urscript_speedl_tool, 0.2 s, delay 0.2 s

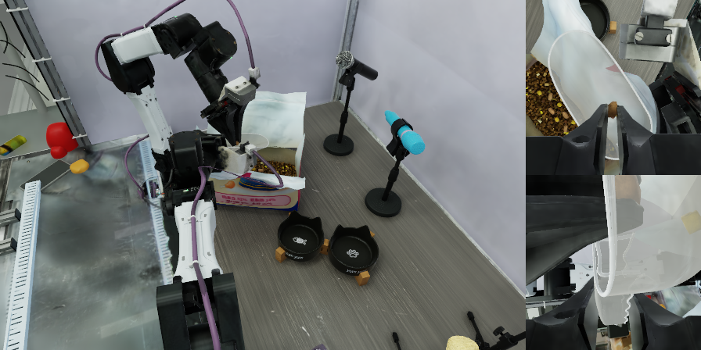R -151 528 632, 14 19 97, 11 97 -20, 27. L -61 503 603, 50 72 -49, -69 -2 -73, 7. Camera 843, 0 72 70, 100 0 0

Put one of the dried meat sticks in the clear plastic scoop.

speedl(in_tool([0.000, 0.000, 0.000, 0.00, 0.00, 0.00]), a=5) # right
rq_move(255) # right
speedl(in_tool([0.031, 0.001, -0.032, 0.01, -0.03, -0.01]), a=5) # left
rq_move(189) # left
